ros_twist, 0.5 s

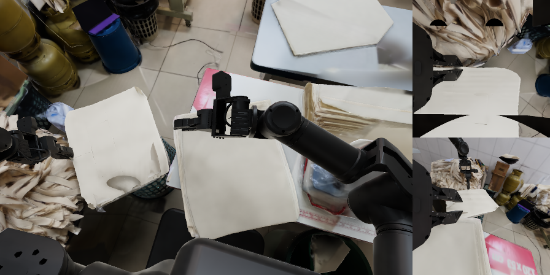R 399 203 139, 2 72 -69, 34 -66 -67, 29. L 234 684 -83, 8 6 -99, 62 -79 1, 9. Camera 153 48 751, 35 9 -93, 26 -97 0

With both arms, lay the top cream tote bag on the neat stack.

right_twist: {linear: {x: 0.000, y: 0.000, z: 0.000}, angular: {x: 0.00, y: 0.00, z: 0.00}}
right_gripper: {position: 0.030}
left_twist: {linear: {x: -0.001, y: 0.000, z: 0.000}, angular: {x: 0.00, y: 0.00, z: 0.01}}
left_gripper: {position: 0.032}
